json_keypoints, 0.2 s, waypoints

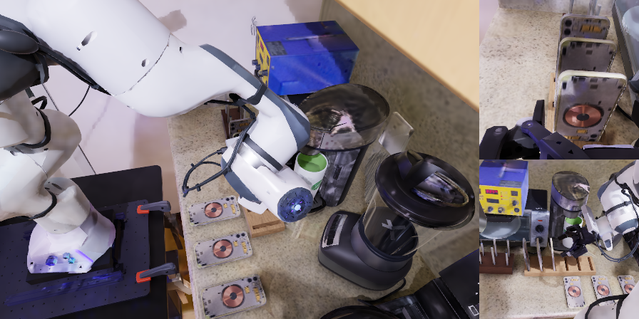R 480 74 142, 0 85 -53, 100 4 6, 84. Camera 324 -455 749, 15 65 -75, 97 -23 0
{"arm": {"points": [480.7, -27.2, 205.7, 428.3, 72.2, 138.7, 531.8, 76.6, 144.7]}}

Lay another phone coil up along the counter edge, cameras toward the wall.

{"arm": {"points": [488.2, -30.0, 184.2, 435.5, 73.8, 124.6, 539.3, 74.5, 124.7]}}
